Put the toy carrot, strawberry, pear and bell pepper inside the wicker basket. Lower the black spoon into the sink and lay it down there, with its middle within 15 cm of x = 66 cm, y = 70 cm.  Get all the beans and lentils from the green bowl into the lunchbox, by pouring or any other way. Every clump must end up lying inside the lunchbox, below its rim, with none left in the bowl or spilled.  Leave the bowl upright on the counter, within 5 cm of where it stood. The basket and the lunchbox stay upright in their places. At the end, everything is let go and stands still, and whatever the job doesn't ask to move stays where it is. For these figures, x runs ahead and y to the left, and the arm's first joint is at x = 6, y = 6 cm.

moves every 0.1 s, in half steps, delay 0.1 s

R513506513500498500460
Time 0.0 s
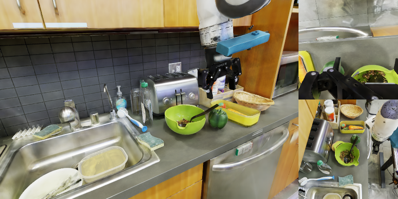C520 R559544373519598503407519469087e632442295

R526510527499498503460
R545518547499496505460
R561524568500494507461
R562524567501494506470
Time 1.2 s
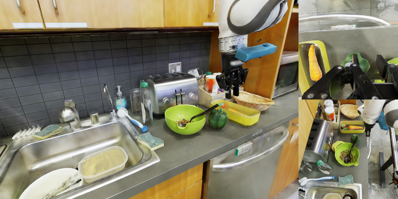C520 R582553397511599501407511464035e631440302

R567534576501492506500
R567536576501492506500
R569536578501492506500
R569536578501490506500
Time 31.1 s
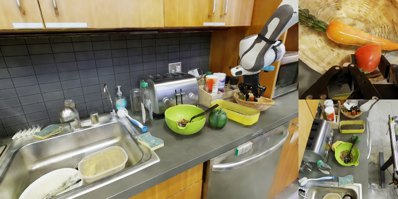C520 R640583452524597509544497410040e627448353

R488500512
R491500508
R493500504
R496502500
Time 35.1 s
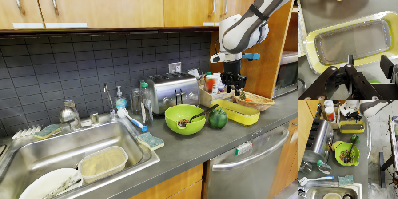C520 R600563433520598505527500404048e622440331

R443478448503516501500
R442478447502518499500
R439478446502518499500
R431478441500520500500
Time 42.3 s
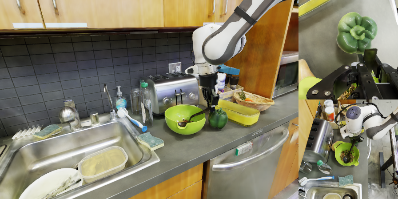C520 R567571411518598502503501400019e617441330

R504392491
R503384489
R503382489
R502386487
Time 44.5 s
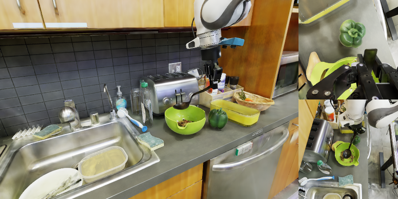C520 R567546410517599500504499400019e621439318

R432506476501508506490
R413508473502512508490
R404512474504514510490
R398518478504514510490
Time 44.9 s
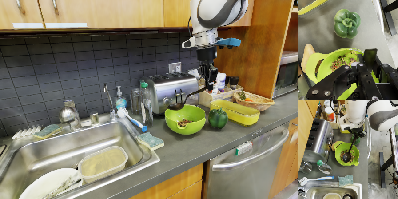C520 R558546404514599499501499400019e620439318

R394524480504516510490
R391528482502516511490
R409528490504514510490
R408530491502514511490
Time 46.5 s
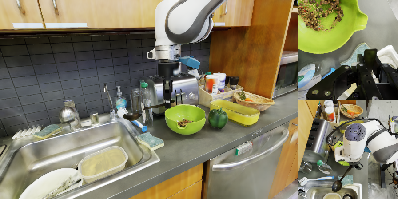C520 R512558388497600500482500402019e608443333

R409552490504512510490
R401556488505512511490
R414550489504510510490
R413554488502510508490
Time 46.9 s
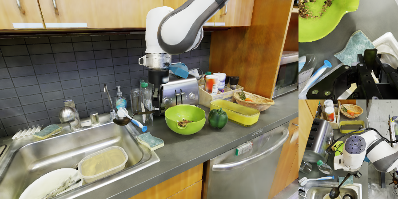C520 R502564385494600501478500402019e603446338

R410558487504512510490
R403562484504512510490
R417556487504510510490
R418562489504510510490
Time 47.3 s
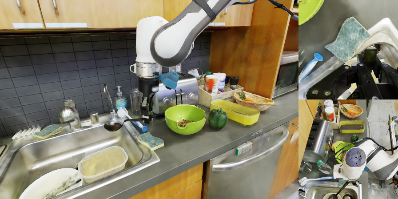C520 R492570381491600502475500403019e597450343

R418566492504512510490
R412572490504512510490
R422564491504510510490
R424570490504510510490
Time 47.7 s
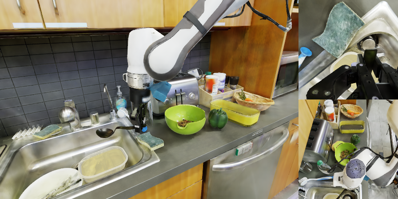C520 R483577379488599504471500404019e590455347

R424576490504510510490
R420582488504510510490
R429572492504510510490
R432578492502508508490
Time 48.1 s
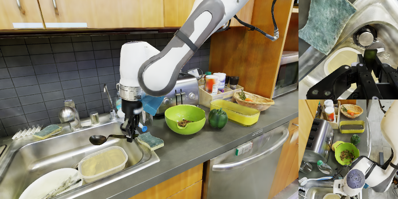C520 R475586376486599505468500405019e582461349

R435586493502508508490
R435594493504508510490
R444584492502508508490
R451590492502506508490
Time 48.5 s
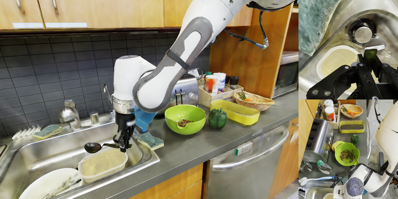C520 R469596374484598506466500406019e575468350

R457590496502506508490
R462588500504506507490
R467574499503506505490
R472566501503504505490e468554517
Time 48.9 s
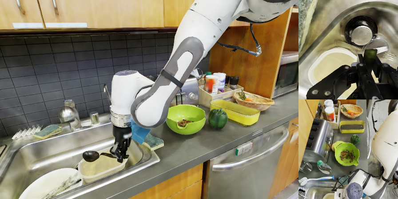C520 R466607374483598507464500407019e569474351

R477558500501504506490e475548517
R479552501501504506490
R484548500500504504490
R484544500
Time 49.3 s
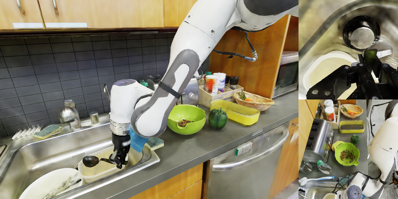C520 R464612374483598507464500407019e567479352

R486540499
R486538499501502506490
R487538498501502506490
R487538498501502506490
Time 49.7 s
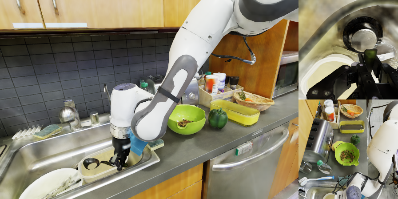C520 R464616374483598507464500407019e565481353

R486532497
R486526497
R488520496
R488518496
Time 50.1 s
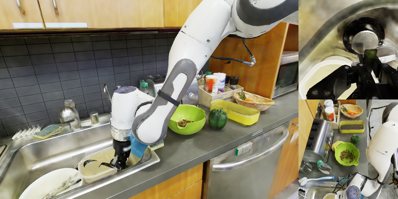C520 R464617374482598507464500407019e565483353

R489518497
R491516496
R493514497
R495506499
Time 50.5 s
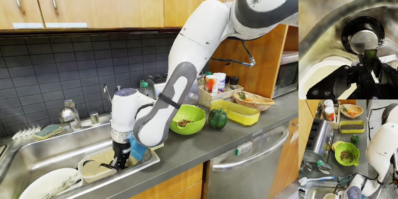C520 R463620374481598508463500407019e564484353

R495500499
R496496500
R497496499
R497496499
R499496498
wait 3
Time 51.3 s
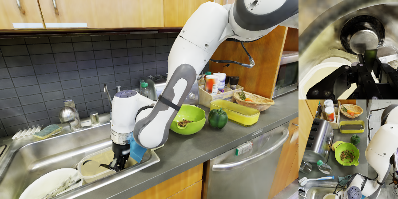C520 R463620374480598508463500407019e564485353

hold
R502498499500500500524
R502498499500500500524
R502498499500500500524
R504500500499500498515
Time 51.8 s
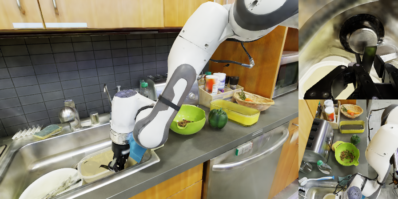C520 R462619373480598508463500407036e564485353

R508502502501500497506
R509502504
R509502504
R508502502
R508502502
R507502500
R507502500
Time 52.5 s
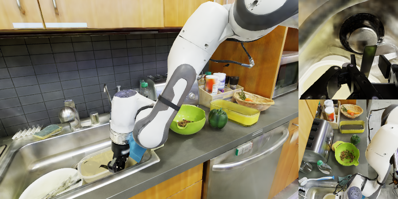C520 R462619374480598508463500407043e564485353

R506502499
R506488499
R508474498
R511450495
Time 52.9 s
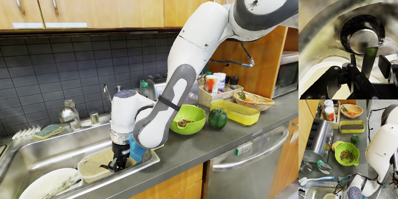C520 R462620374481598508463500407043e564484353

R516428492
R529400489
R539380488
R560364491
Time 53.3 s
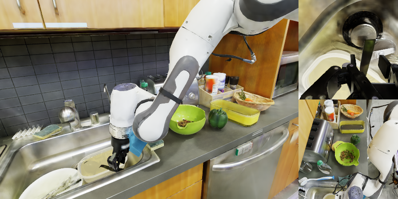C520 R463610374480598510463502407043e568477352

R577354495495500499500
R597356502495498499540
R610362508495496499540
R626376514496494498540
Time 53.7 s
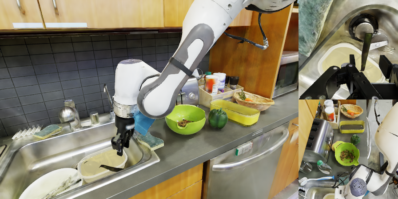C520 R472590376480598509463501407054e580463349

R636390520496494498533
R632412520496494498524
R622430519497494499514
R609442518497494499506
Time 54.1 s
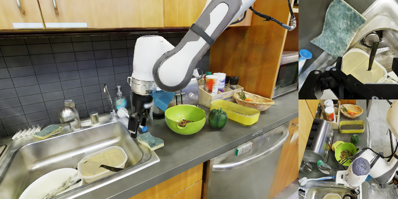C520 R489577382482598508465501406087e594452345

R577460507
R572464507498494501500
R573466512498494501500
R583464517498494501500
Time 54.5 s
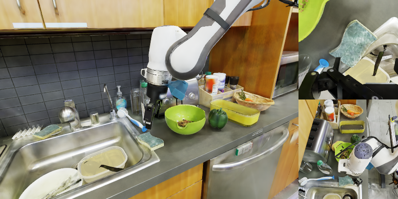C520 R501573385482598507467501406087e602446339

R565468514
R569468517
R571470517499494503500
R584470522499494503500
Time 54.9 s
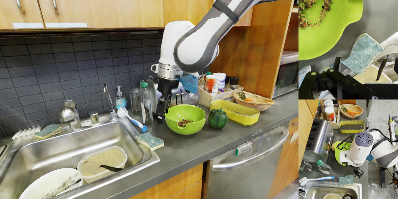C520 R511570388483598506469500405087e607443334

R565474519
R569476521
R572478522501494502500
R582480527501494502500
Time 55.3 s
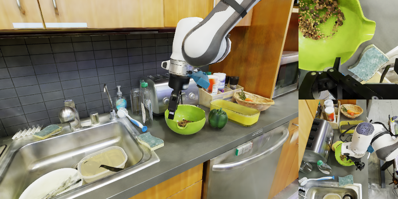C520 R522568392483598505470500404087e611441329

R566480523
R568482524
R571484524500494504500
R580486528499494503500
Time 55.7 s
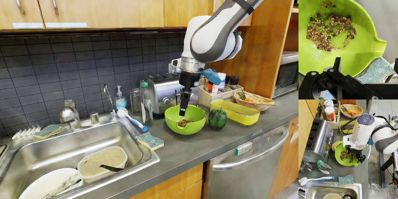C520 R533567396484599505472500404087e615440325

R564488524500496504500
R565490526500496504500
R567492525500494504500
R579494529499494503500
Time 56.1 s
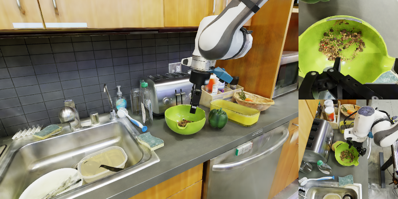C520 R544568400484599504474500403087e618440322

R561492524
R562494525502496503500
R565496526502494503500
R575498531502494503500
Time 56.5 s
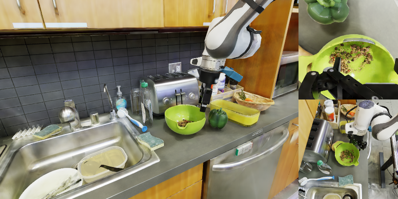C520 R555569404484599504476500403087e620439321

R559496527500496504500
R562498528500496504500
R561500526500496504500
R562500528500496504500
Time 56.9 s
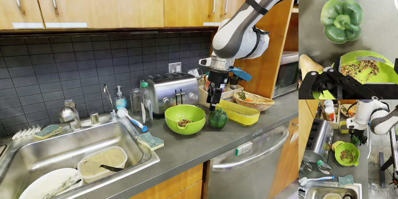C520 R565570408485599503478500403087e622439321

R555500525500496504500
R547498523503496505500
R535498519503496505500
R527496517503496505500
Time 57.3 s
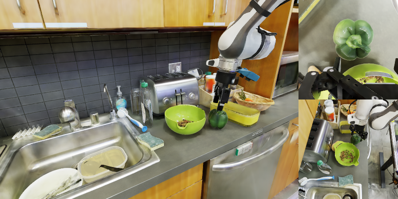C520 R574572411485599502479499402087e623439322

R522496517
R518494517
R515494517
R515496517
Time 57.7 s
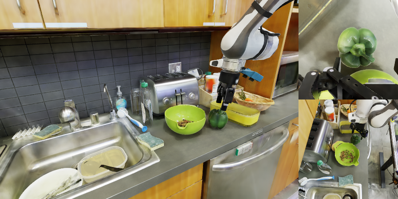C520 R578572412485599502480499402087e624439322

R515496517
R512496516
R508496516
R501494513
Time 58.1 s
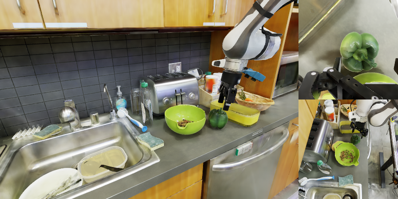C520 R580573413485599502480499402087e624439323

R498494513
R497494511
R497494511
R498494513
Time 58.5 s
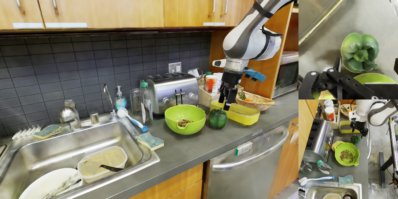C520 R580573413484599502480499402087e624439323

R497494511
R496496509
R494496506
R495498503
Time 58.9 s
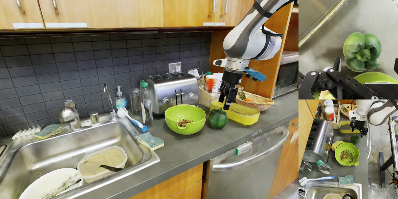C520 R580572414483598503480500402087e624439323

R497498502
hold
hold
hold
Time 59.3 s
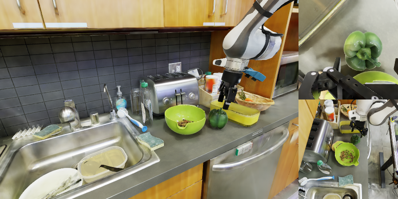C520 R580572414483598504481500402087e624439323

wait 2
R495516499499498498500
R490534499
R487550501
R485566502497498499500
R487574501
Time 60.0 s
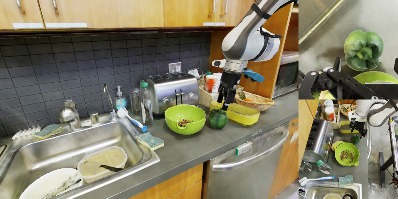C520 R579575414483598504481501402087e623440326

R486576499
R484574500
R482572502
R483562503
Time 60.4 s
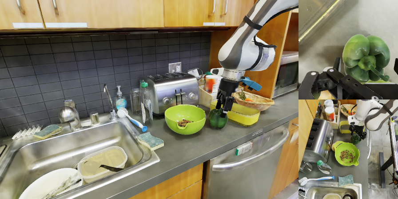C520 R578584414483598503481500402087e620441333

R486552504
R489536505
R489524505
R490514504
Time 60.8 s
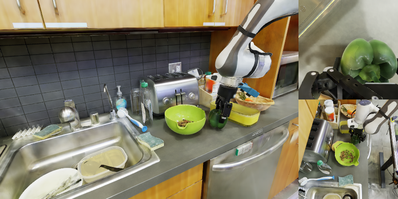C520 R577589414483598503481499402087e618442338

R490510504
R491510501
R491510501
R493510500500498500460
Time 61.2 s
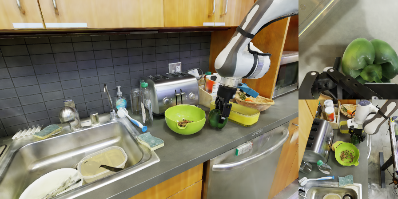C520 R576589414483598503481500402087e617442339

R497510502500498500460
R501506502500498500460
R504506502500500500460
R505506501499500498460
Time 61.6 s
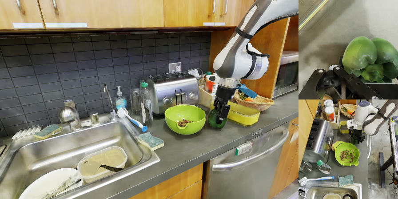C520 R575590415482598503482500402074e617443339

R504506500499500498460
R504506500499500498460
R506506499
R506506499
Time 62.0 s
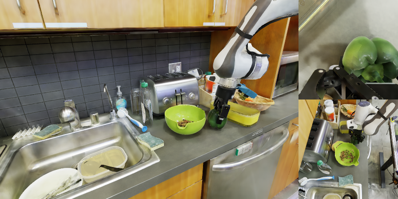C520 R575590415482598503482500402074e617443339

R506506499
R506506499
R506498499
R508488498
R512470497
R514452496
R515426493
R514402489
R518380487
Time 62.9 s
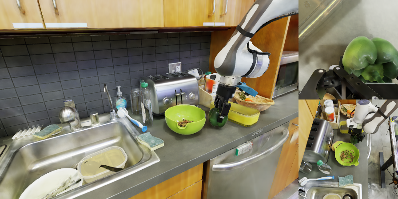C520 R576586416482598503483500401074e619442336

R520368483
R524366481
R525368480
R525402480
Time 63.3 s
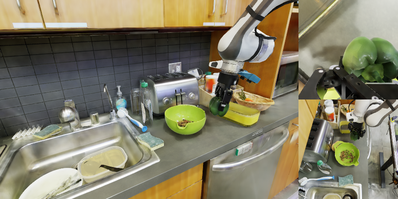C520 R576570416481598503484500401074e623439326

R525434483500504496490
R523464484499504494490
R523482484499504494490
R521488485499504494490
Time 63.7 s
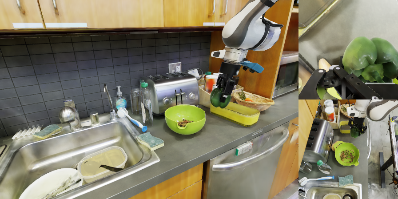C520 R577564416480598503484500401074e626439319

R521488485499504494490
R518486487499504494490
R512486488
R505490490
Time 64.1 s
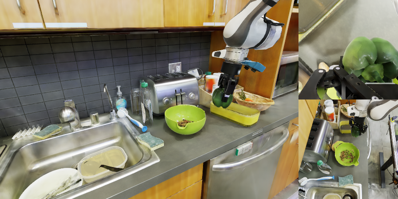C520 R579563415483598502483499402074e627439318

R500494493
R499500494
hold
R498504501
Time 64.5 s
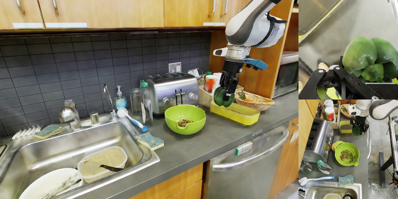C520 R580562413483599503482500402074e627439315

R499504505
R499502505
R499502505
R499502505
R499502505
R499502505
R497502507
R497502507
R497502507
R497502507
R498500504
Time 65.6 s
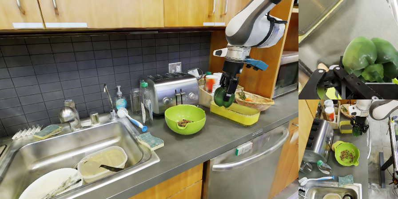C520 R580562414483599503482500402074e627439315

R498500504
hold
hold
hold
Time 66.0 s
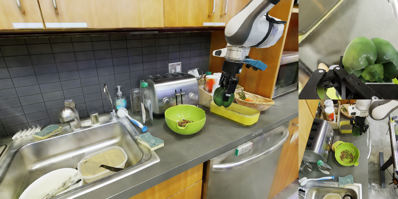C520 R579562414483599503482500402074e627439316

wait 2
R511500507503508501490
R522498513504514502490
R543498525504528502490
R561500531505540504490
R576500536507550503490
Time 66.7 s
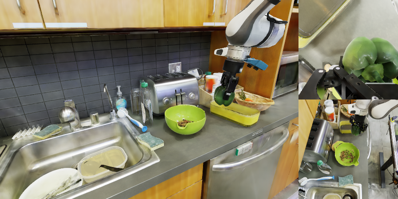C520 R583561418483598507473502404074e627439316

R584500538507554503490
R586500537507556503490
R586498537507556503490
R586498537507558503490
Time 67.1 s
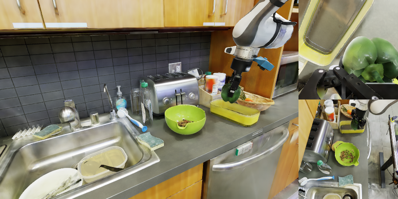C520 R595561426484598515449504414074e627439316

R586498537507558503490
R584500538508558505490
R585502539508558505490
R585504539507558503490
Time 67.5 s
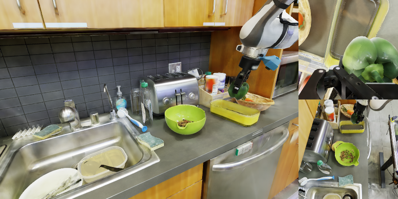C520 R608560433487596523427506432074e627439317

R585504539507558503490
R584502542507558503490
R584500545507558503490
R583500548507558503490
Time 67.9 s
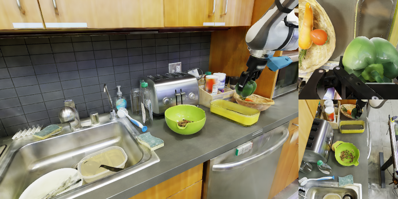C520 R620559439493595530411507455074e627439320

R582500550508558505490
R581502552508558505490
R578504551506558506490
R578506551506556506490
